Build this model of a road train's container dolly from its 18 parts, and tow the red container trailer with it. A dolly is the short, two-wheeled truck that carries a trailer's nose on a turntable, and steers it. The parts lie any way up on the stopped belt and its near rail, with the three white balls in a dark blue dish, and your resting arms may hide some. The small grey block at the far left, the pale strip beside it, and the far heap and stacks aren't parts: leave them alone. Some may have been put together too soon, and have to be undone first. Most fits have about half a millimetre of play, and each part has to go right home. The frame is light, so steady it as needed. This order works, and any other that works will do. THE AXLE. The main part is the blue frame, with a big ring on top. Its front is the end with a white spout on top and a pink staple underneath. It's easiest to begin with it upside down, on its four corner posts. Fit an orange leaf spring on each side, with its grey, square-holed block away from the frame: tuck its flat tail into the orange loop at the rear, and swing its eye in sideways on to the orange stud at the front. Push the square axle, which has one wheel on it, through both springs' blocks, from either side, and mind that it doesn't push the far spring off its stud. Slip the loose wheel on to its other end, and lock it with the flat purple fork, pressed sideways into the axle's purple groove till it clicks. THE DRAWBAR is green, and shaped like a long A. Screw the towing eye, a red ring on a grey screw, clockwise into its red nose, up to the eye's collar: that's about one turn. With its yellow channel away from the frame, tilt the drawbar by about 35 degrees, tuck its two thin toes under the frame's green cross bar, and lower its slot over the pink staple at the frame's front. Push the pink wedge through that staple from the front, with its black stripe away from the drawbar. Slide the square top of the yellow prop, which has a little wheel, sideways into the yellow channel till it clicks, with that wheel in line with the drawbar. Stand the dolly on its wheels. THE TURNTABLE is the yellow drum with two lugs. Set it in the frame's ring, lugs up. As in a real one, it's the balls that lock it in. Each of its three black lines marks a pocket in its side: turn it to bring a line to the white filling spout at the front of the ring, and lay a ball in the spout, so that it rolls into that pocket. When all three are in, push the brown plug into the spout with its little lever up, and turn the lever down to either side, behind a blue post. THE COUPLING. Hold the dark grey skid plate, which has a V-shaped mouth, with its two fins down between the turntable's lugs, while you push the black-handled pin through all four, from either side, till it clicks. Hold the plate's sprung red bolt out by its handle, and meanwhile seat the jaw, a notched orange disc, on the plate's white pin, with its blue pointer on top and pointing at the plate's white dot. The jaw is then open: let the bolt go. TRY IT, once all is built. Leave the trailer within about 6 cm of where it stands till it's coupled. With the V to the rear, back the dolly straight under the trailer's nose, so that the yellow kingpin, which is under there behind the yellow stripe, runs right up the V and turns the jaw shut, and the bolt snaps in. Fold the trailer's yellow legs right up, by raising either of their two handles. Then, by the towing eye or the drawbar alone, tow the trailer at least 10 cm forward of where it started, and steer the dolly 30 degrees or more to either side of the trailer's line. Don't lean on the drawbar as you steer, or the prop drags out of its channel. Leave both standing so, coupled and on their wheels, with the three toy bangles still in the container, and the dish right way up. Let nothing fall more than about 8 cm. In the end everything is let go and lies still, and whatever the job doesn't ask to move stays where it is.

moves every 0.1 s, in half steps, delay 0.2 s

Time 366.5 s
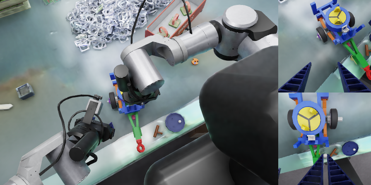C569 R502694313499600506597499523011e561617335 L467695297517582555596500471065e428596215

R461508519
R470504514
R483512507
R492516503502500501490
R497518501
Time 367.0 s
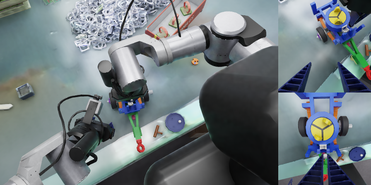C569 R493697316499600507597500523011e555618331 L467695297517582555596500471065e428596215

R497514501
R497512501
R496512500
R496512498
R498512499e496494498
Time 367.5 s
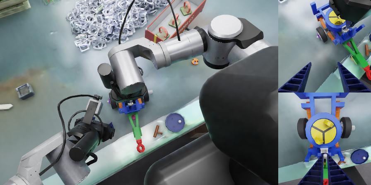C569 R493701317499600508597500523011e554620330 L467695297517582555596500471065e428596215

R497506501e496492500
R497498505
R498496504
hold
hold
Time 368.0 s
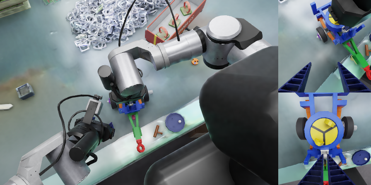C569 R493703316499600508597499523011e554620330 L467695297517582555596500471065e428596215

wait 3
R498506499
R499510497
R499510497
R501512498
R501514498
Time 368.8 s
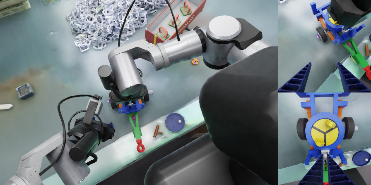C569 R493703316498600508597500523011e554620329 L467695297517582555596500471065e428596215

R501512498
R501508498
R500506500
R501504498
R501504498
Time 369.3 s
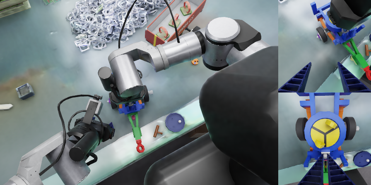C569 R492705316498600508597500523011e554621329 L467695297517582555596500471065e428596215

R503504499
R501504498
R501504498
hold
hold
hold
R503500499
R503498499
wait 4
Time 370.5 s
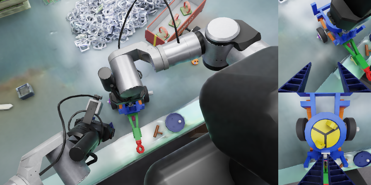C569 R493705316498600508597500523011e554621329 L467695297517582555596500471065e428596215

R502500501500500500514
R500500500500500500509
R500500500500500500506
hold
hold
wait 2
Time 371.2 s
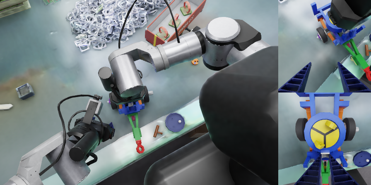C569 R493705316498600508597500523019e554620329 L467695297517582555596500471065e428596215

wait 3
R500482500
R501464498
R496454498
R496454496
R495472502501516503540
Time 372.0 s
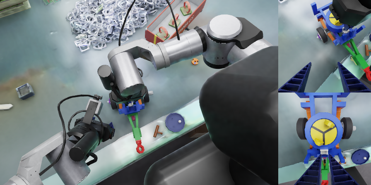C569 R493700316499600508597499523019e554619330 L467695297517582555596500471065e428596215

R495490506499532502540
R497500510499536502535
R497500510498536504516
R496500512498536504506
R495500509496538503500
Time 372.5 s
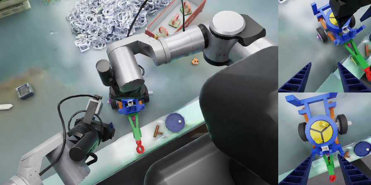C569 R493696317500600507600501497066e555617331 L467695297517582555596500471065e428596215

R495500509496538503500
R496500512498536504500
R495500511498536504500
R495500509498538504500
R495500509499538502500
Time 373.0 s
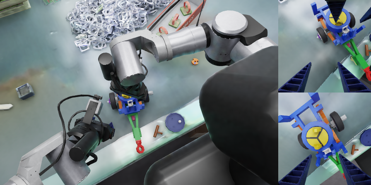C569 R492697319500600505593502464067e556618332 L467695297517582555596500471065e428596215

R497500510499536502500
R495500509497536501500
R497500510496536503500
R497500510499538502500
R496500512499538502500
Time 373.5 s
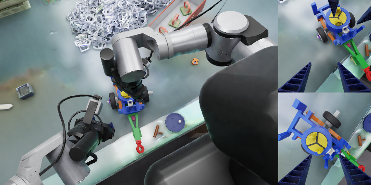C569 R491697322500600503575502433067e558619332 L467695297517582555596500471065e428596215

R495500509499536502500
R495500509497536501500
R497500510497536501500
R497500510499538502500
R497500510499538502500
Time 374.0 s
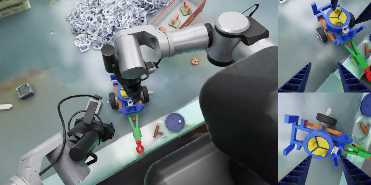C569 R491697324500600502547501412067e558620332 L467695297517582555596500471065e428596215

R497500510497536501500
R497500510498536499500
R496500512500536500500
R495500509499536502500
R497500510497538501500
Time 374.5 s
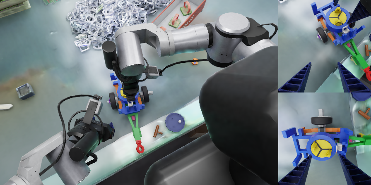C569 R490698326501600501514501401067e559621332 L467695297517582555596500471065e428596215

R497500510498538499500
R497500510498536499500
R496500507498536499500
R497500510500538500500
R496500504500520500500
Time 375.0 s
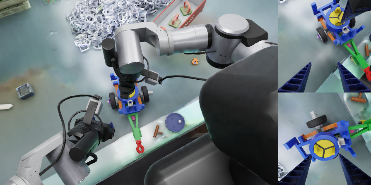C569 R490698329501600499479499402067e559622332 L467695297517582555596500471065e428596215

hold
hold
hold
hold
hold
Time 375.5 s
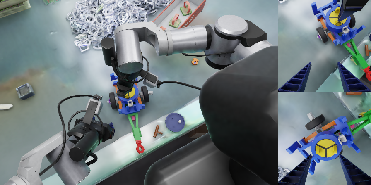C569 R489698330501600498470499405067e558622332 L467695297517582555596500471065e428596215

R498508499
R499516497
R501518498
R503512499
R502512501
R501514498500502500500
R501516498
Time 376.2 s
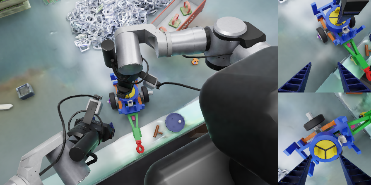C569 R489700329501600498470499404067e558623331 L467695297517582555596500471065e428596215

R501516498
R503512499
R502508501
R500504500
hold
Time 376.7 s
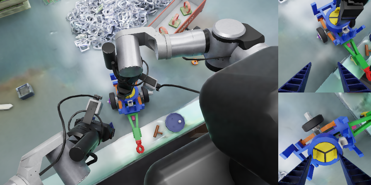C569 R489703329501600498470498405067e558625331 L467695297517582555596500471065e428596215

hold
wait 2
R500502500500500500460
R500500500500500500460
R500500500500500500460
R500500500500500500460
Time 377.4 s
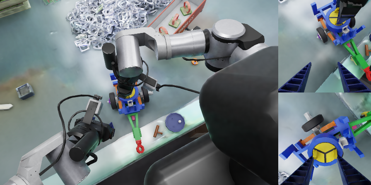C569 R489703329501600498470499405054e558625331 L467695297517582555596500471065e428596215

R500500500500500500460
hold
hold
hold
hold
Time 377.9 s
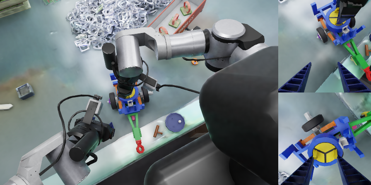C569 R489703329501600498470499405054e558625331 L467695297517582555596500471065e428596215

hold
R500500500500490500490
R500500500499480502490
R500500500499466502490
R499500502500456500490
R501500503500444500490
R501500503499436502490
R500500500499430502490
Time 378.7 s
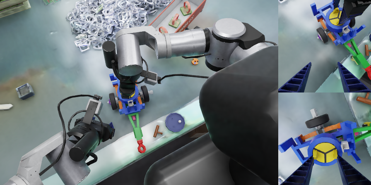C569 R489703329501600498506498400054e558624331 L467695297517582555596500471065e428596215

R499500502499424502490
R499500502500424500490
R499500502500426500490
R500500500499424502490
R502500501499424502490
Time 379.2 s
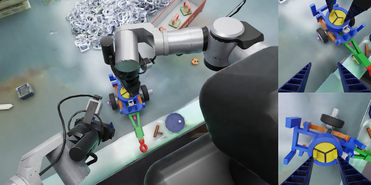C569 R489703329501600498569498428054e556622330 L467695297517582555596500471065e428596215

R500500500499424502490
R500500500500424500490
R500500500500428500490
R500500500500434500490
R500500500500454500490
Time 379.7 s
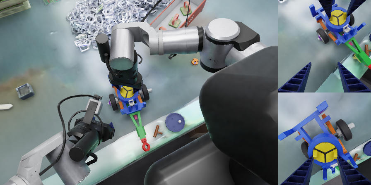C569 R490703329501600498600499492054e552621328 L467695297517582555596500471065e428596215

R500500500500470500490
R500500500500480500490
R500500500500488500490
R501500498500494500490
hold
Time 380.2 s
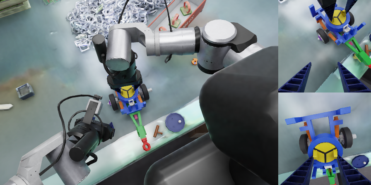C569 R490703329501600499598500520054e550620327 L467695297517582555596500471065e428596215

hold
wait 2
R500500500500490500490
R500500500500482500490
R500500500500484500490
R501500498498486499490
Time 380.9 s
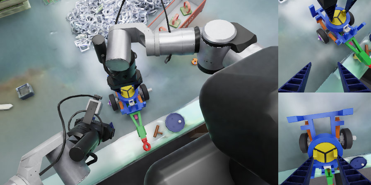C569 R490703329501600499596500528054e550620326 L467695297517582555596500471065e428596215

R501500498498492499490
hold
hold
hold
hold
